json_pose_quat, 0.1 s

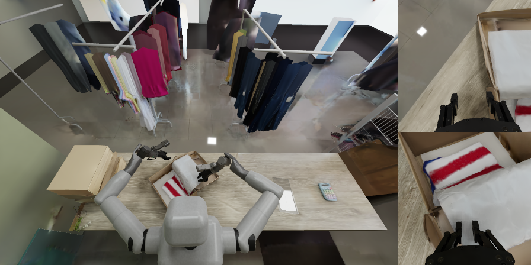R 382 -40 137, -18 66 -73, 96 28 2, 18. L 571 213 150, 37 -46 -81, -77 -64 1, 49. Camera -49 -28 1214, 63 -1 -78, 0 -100 1
{"right": {"position": [0.382, -0.040, 0.137], "rotation": [0.289, -0.555, -0.746, -0.229], "gripper": 0.018}, "left": {"position": [0.571, 0.213, 0.150], "rotation": [0.137, 0.860, -0.404, 0.279], "gripper": 0.049}}

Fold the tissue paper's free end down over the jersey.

{"right": {"position": [0.402, -0.049, 0.136], "rotation": [0.299, -0.573, -0.722, -0.248], "gripper": 0.012}, "left": {"position": [0.599, 0.200, 0.149], "rotation": [0.130, 0.862, -0.405, 0.275], "gripper": 0.050}}
